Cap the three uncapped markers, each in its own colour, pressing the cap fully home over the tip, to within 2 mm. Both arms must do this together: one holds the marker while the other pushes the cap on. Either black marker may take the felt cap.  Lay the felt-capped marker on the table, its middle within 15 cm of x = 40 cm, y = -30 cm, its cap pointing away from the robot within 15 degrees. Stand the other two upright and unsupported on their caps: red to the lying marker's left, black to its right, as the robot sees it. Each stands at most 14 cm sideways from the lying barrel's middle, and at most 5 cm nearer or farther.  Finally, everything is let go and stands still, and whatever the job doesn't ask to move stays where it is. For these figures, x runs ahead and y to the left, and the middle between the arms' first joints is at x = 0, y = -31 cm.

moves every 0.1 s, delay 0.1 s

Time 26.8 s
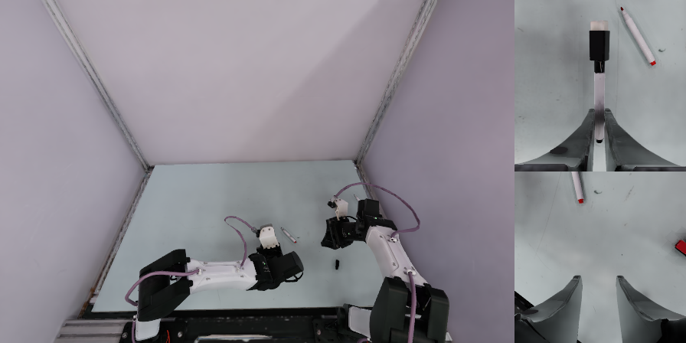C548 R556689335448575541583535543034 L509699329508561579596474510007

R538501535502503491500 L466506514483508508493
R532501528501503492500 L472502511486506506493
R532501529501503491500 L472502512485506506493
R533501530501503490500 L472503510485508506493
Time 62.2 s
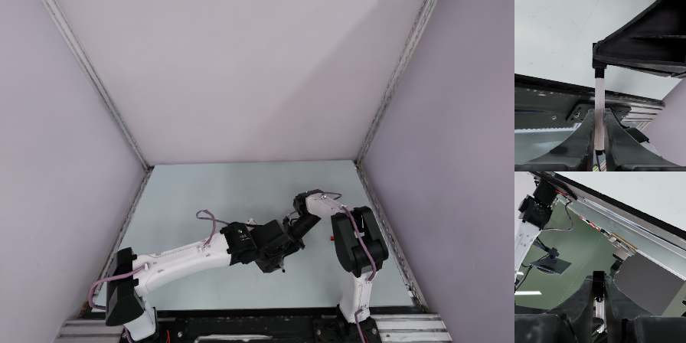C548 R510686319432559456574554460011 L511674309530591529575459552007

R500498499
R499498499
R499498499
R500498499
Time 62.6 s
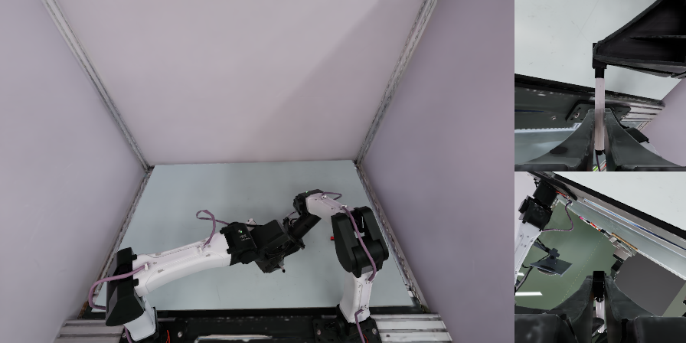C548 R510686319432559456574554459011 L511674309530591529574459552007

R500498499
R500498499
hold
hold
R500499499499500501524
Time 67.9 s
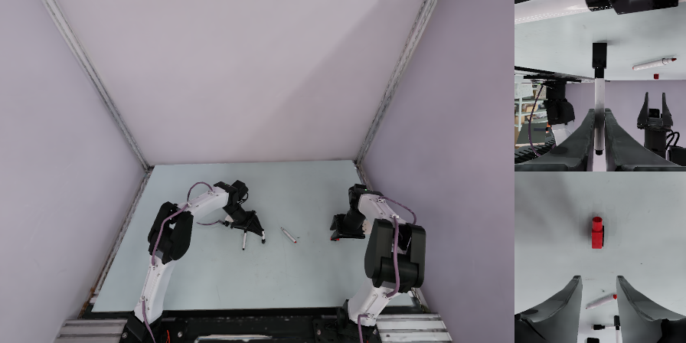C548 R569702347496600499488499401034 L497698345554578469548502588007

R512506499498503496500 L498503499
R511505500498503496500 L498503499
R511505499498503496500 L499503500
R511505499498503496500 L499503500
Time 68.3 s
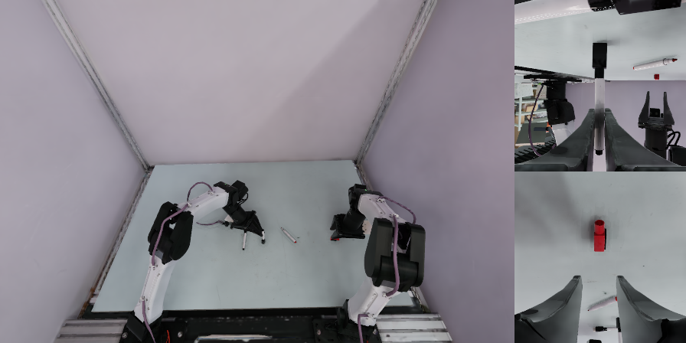C548 R570702347496600499487499401034 L497698345554578468548502588007

R510504499499503497500 L499503500
R507503500499502498500 L499502500
R504501500 L499502500
L499502500
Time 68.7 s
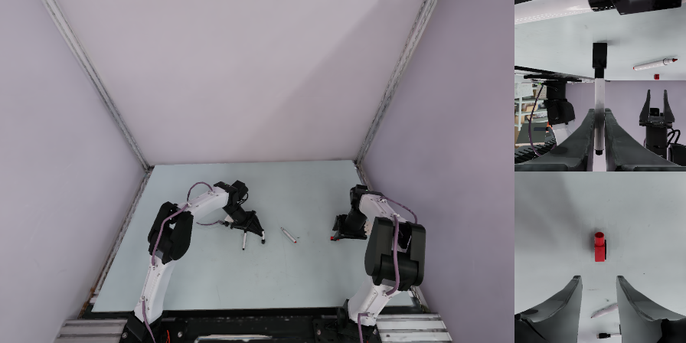C548 R572703347499600498485498401034 L497698345554578468548502588007

L499502500
L499502499
L499502500
L499502500
L499502500
L499502500
L499502500
L499502500
L499502500
R499499500501498500500 L499502500500500501529
R499498500501496501500 L499502500500500501529
R497498498501491501500 L500501500500500501526
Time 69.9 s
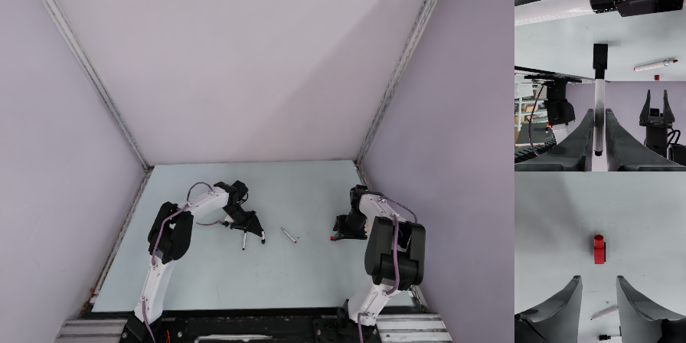C548 R572704347499600497485497401034 L495702345550580467548506588033

R496497497501487502500 L505490502502500496500
R495496495501480503500 L509480505504500493500
R494496494501475504500 L509478506504500492500
R494495493502471505500 L505472508504500492500
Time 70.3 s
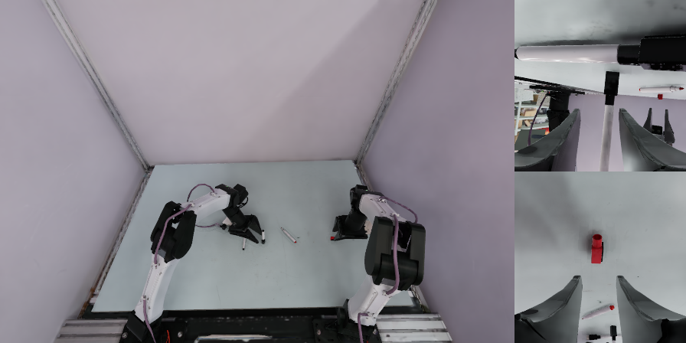C548 R572703346499600498497498400034 L494704344547581466548509587035

R494494493503469506500 L501466510504500493500
R494493493503467506500 L496458513504500493500
R495493493503467506500 L492449516504500493500
R496492493504466506500 L489446516503500493500
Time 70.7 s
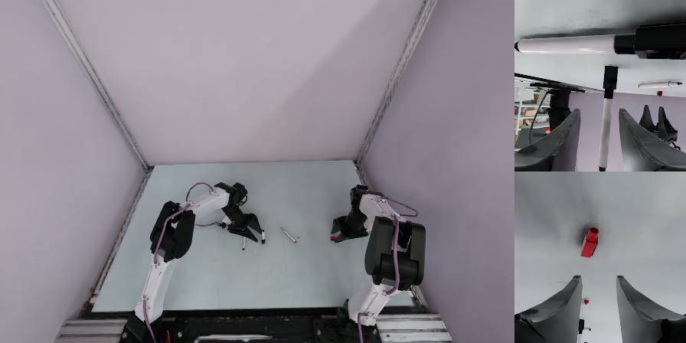C548 R571703343495600498524500403034 L493701346548581466548508587035

R496492494504466506500 L487445513503500494500
R497493494505466506500 L489452508502501494500
R497493494505466506500 L492458504501501495500
R498493494505466506500 L496466501501501495500
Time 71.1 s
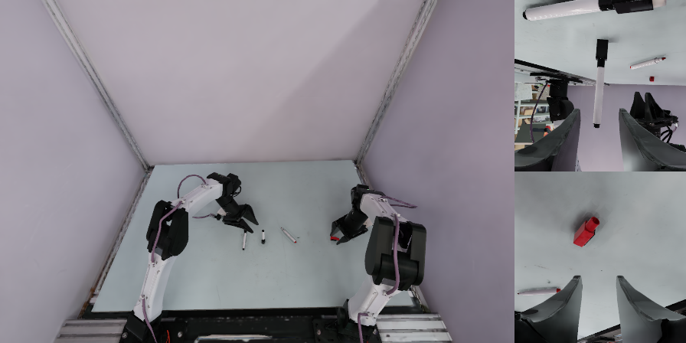C548 R570702341490600499550504414034 L488692350549581467547507588035

R499493495506467507500 L500472500502501495500
R500493496506467507500 L501477500502500495500
R500494496507467507500 L503478502503500494500
R499494497507466506500 L503479503503500494500
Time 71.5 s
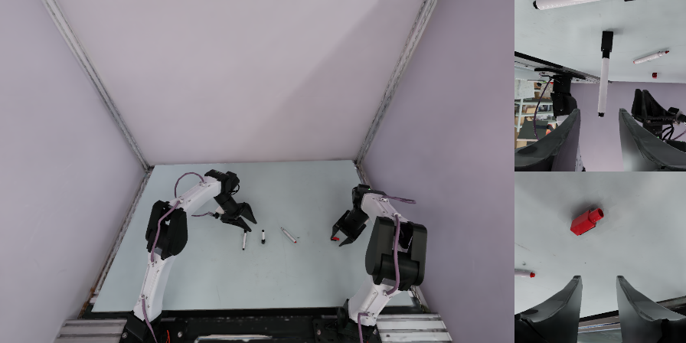C548 R570701340486599499570509429034 L487690349548581466548508587035

R499494497508466506500 L503479503503500494500
R500494498508466506500 L503480503503500495500
R500494500509467507500 L502483503503500496500
R500493501509467507500 L502489502502500497500
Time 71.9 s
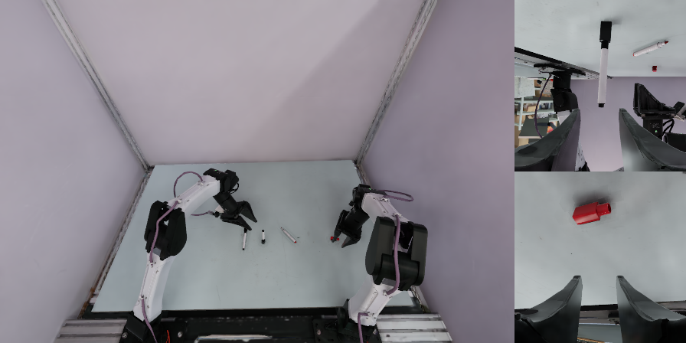C548 R571700338482598500586515452034 L488687350551579467548505587035

R501494501509467507500 L501497501
R501494502510467507500 L500503500
R500495502510467507500 L500505500
R500495503511467507500 L500505500
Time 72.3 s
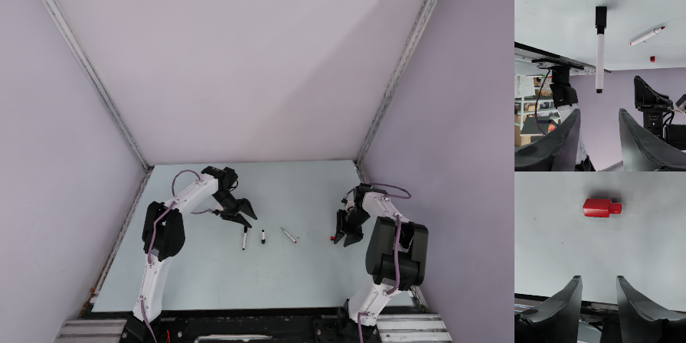C548 R572699337477597501596522483034 L488684350553579468549502587035

R500495504511467507500 L500505500
R500495505512467507500 L500505500
R500495506512468507500 L500505500
R500496506512468507500 L500504500
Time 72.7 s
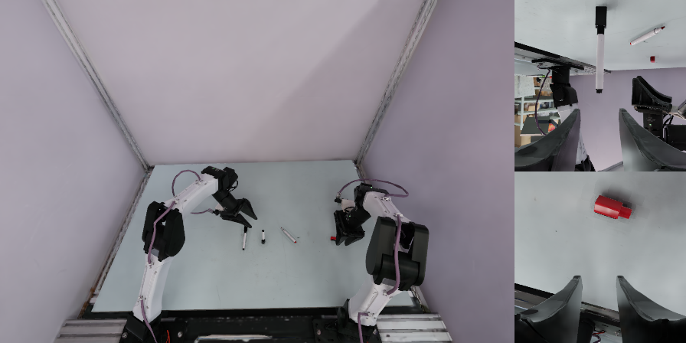C548 R573699337474596501596526508034 L488684350553579468549502587035

R499495507513468507500 L500504500
R499495508513468507500 L500504500
R498495508514468507500 L500504500
R498495509514468507500 L500504500
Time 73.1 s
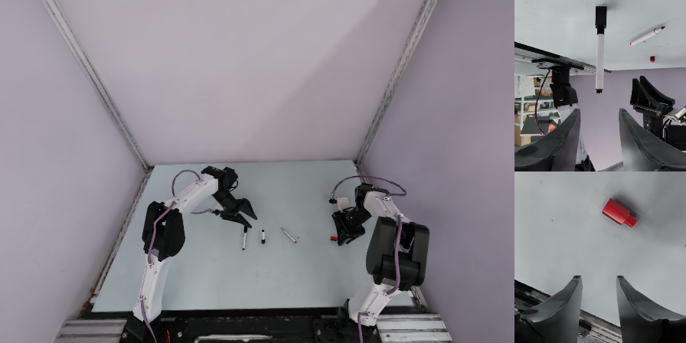C548 R574699338470595502589527536034 L488684350553579468549502587035

R497495510515469507500 L500504500
R497494511515469507500 L500504500
R496494512516469507500 L500504500
R496493512516469507500 L500504500
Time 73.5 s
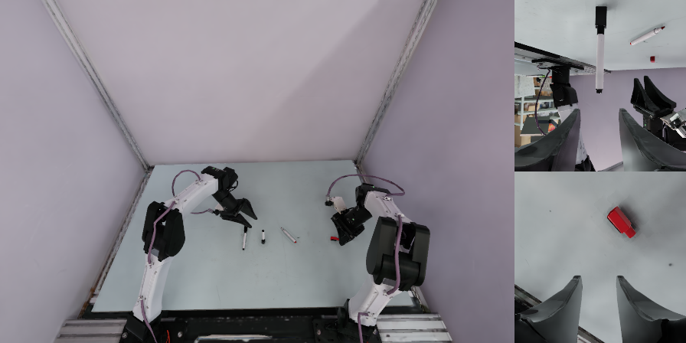C548 R575699340465594503572525564034 L488684350553579468549502587035

R495493512516469507500 L500504500
R494492513516469507500 L500504500
R493492514517469507500 L499504500
R492492514517470507500 L499503500
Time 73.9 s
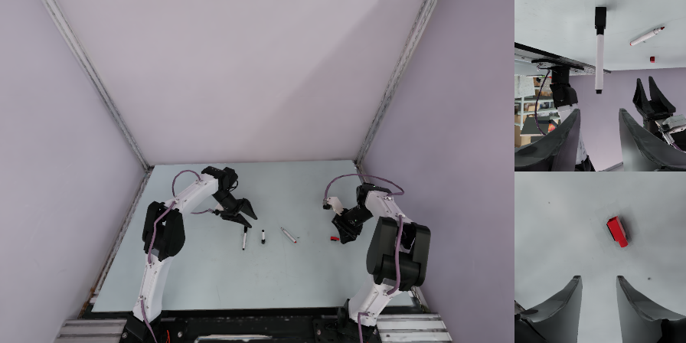C548 R575698342461592504552518584034 L488684350553579468549502587035

R492492513517470508500 L499502500
R492492512516473507500
R492491512515475507500
R491496510513480506500
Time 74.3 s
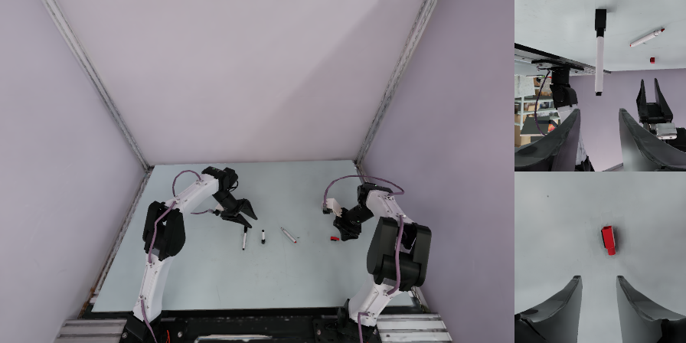C548 R575698345458590505532509594034 L488685350553579468549503587035

R491500509510484506500
R492504507508490506500
R492507505505493506500
R492510504504496505500
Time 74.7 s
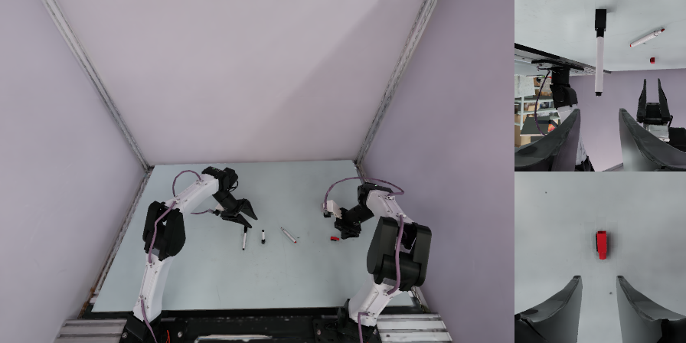C548 R574698346456589506519502598034 L488685350553579468549503587035

R492512501502497505500
R492513500502498505500
R492511501502498505500
R492508501502498505500
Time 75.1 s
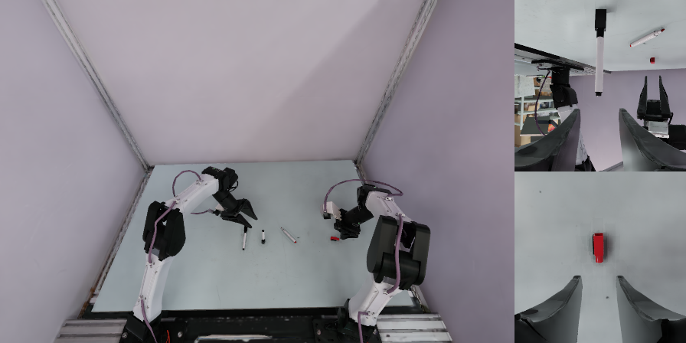C548 R574701347455589507517501598034 L488685350553579468549503587035

R492506501502498505500
R492504500502498505500
R492503499501498505500
R491503499501498506500
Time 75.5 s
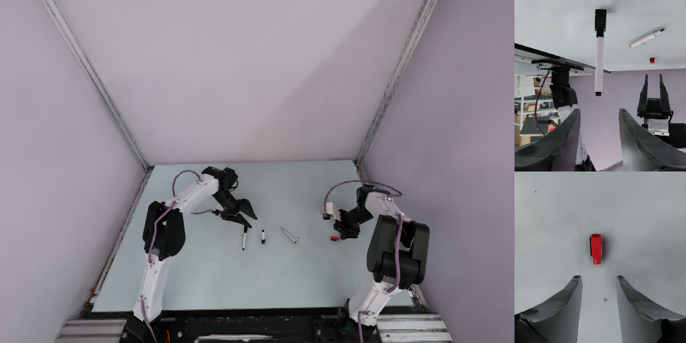C548 R574701347456589507517500599034 L488685350553579468548503587035

R492503499501498506500
R492503499501499505500
R495502499500499503500
R497500500
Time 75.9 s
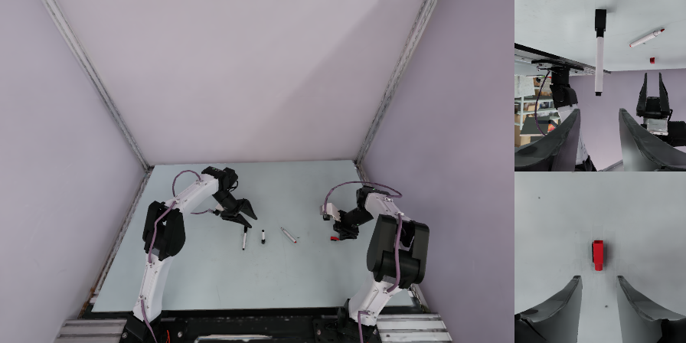C548 R573702347452587507516501599034 L488685350553579468548503587035

hold
hold
hold
hold
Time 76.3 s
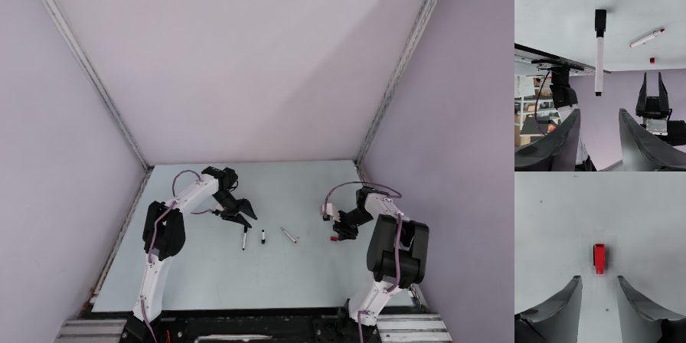C548 R572702347451587507516501599034 L488685350553579468548503587035

R499501501
R497503501
R494509501
R490514501
R488519500
R486520501
R490518503
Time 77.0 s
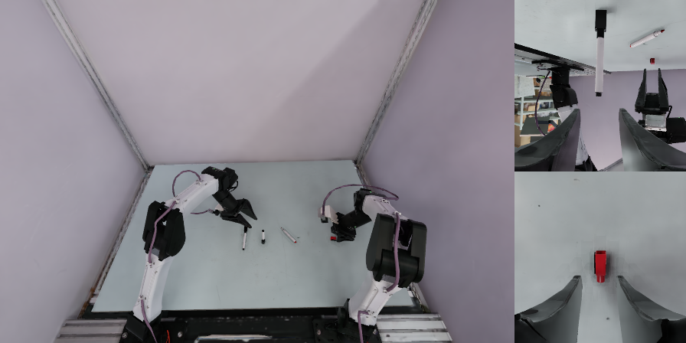C548 R570707347451587506514501599034 L488685350553579468548503587035

R493516503
R496513503
R496510502
R496507501
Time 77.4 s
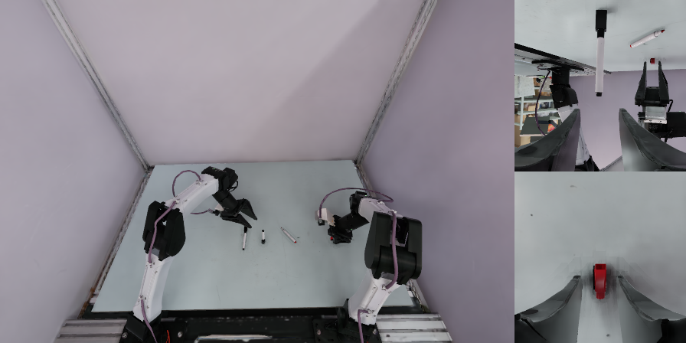C548 R569710347451587507515500599034 L488685350553579468548503587035

R496504500
R496503499
R496502499
R496502498
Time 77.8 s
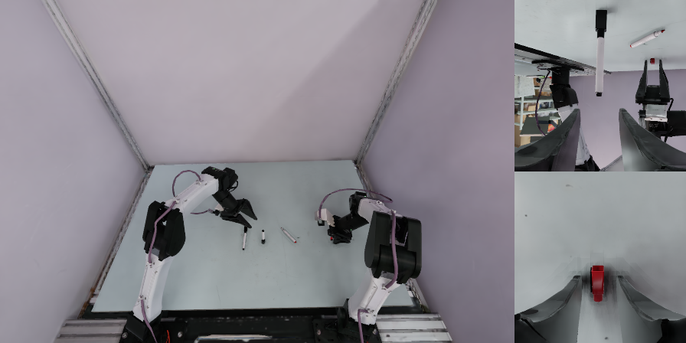C548 R569711347451587508515500599034 L488685350553579468548503587035

R496502498
R496502498
R497501499
R497501498499500500466
R497501498499500500466
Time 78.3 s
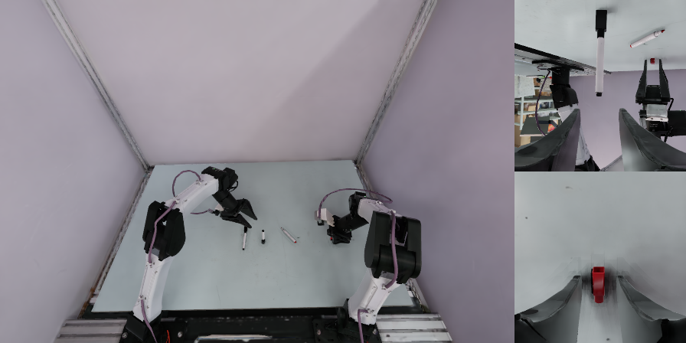C548 R569711348451587508516500599029 L488685350553579468548503587035

R497501497499499500477
R499501496498500500490
R499501496498500500490
R499501496499500500490
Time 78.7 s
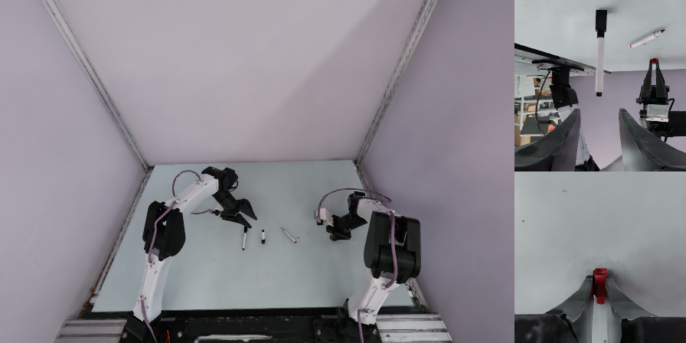C548 R569711348452587509516499599011 L488685350553579468548503587035

R499501496
R499501496
R499501496
R499501496
R499496497
R500492497
R500482497
